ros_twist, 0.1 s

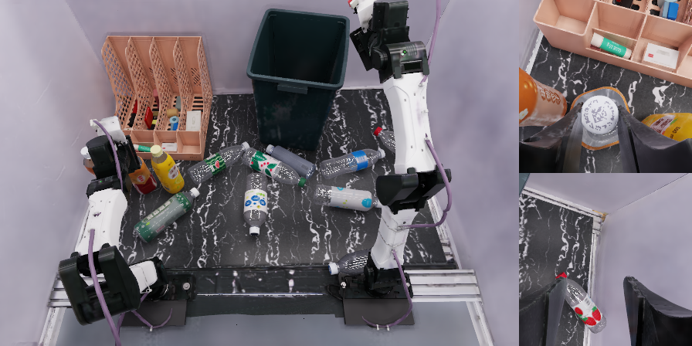R 506 -302 415, 88 -21 -43, 9 -82 57, 51. L 340 408 180, 85 25 -47, 28 -96 -2, 30. Camera -179 4 954, 51 1 -86, 0 -100 -2

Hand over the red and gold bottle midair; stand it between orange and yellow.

right_twist: {linear: {x: 0.005, y: -0.081, z: -0.086}, angular: {x: -0.14, y: 0.34, z: 0.03}}
right_gripper: {position: 0.050}
left_twist: {linear: {x: 0.000, y: 0.000, z: 0.000}, angular: {x: 0.00, y: 0.00, z: 0.00}}
left_gripper: {position: 0.000}
